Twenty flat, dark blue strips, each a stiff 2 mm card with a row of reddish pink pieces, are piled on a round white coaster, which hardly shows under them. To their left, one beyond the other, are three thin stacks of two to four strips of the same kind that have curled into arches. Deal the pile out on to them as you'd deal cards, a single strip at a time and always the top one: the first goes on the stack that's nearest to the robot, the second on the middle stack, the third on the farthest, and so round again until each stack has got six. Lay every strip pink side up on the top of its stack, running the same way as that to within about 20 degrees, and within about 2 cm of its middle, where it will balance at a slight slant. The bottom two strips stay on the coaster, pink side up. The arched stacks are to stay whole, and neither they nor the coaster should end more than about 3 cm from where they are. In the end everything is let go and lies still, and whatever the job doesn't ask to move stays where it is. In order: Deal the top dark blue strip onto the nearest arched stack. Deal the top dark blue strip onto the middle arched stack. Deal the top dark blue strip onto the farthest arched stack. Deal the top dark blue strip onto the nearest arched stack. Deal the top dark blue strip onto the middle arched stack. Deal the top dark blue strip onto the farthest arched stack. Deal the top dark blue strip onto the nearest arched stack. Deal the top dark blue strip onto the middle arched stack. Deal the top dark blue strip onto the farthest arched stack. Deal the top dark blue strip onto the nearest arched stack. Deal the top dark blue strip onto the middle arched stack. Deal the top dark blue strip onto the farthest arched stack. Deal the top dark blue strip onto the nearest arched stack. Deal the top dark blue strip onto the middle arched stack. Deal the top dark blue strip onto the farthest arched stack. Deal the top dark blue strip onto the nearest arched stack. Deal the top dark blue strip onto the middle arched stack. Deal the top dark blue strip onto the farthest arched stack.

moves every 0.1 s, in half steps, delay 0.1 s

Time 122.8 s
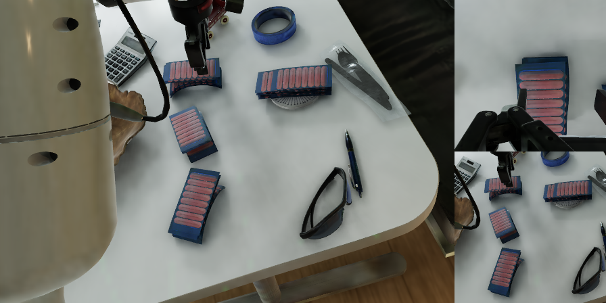C551 R448664429488599498498498400070e465534331

R585502472503500495500
R568502477503500495500
R569502478503500495500
R572502478504500493500
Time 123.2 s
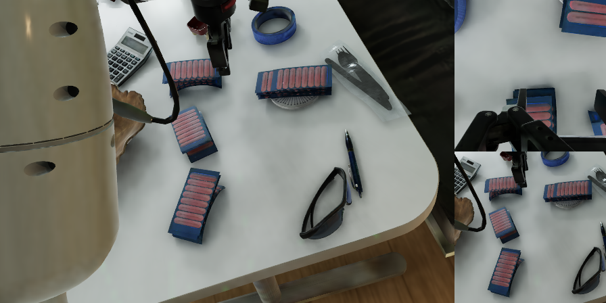C551 R460664426490599498496497400070e468533329

R583502476504500493500
R565500481506498494500
R571500480506498494500
R574502479506498494500
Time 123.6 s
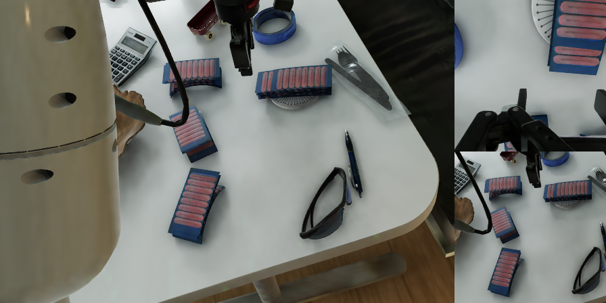C551 R471664424492600498493497400070e471531327

R586502475504500493500
R568502480504498493500
R571502480504500493500
R573502481505498492500
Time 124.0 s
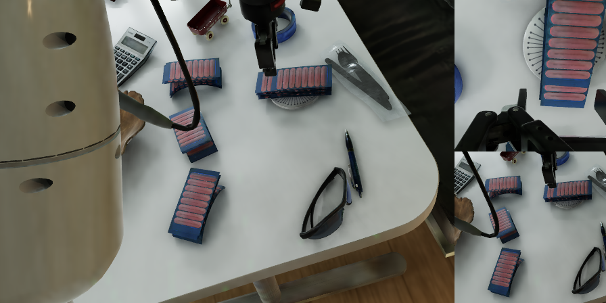C551 R482664421494600498491497400070e474531325

R584504478505500492500
R567504482504498493500
R564510482504498493500
R558516485504498493500
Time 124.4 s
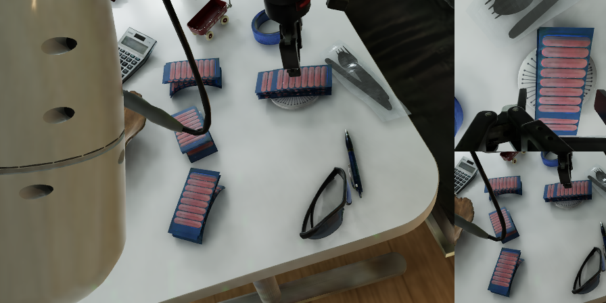C551 R493664418496600498488498401070e476530324

R555520486504498493500
R551522488503498495500
R540522493505496496500
R527530499505496496500
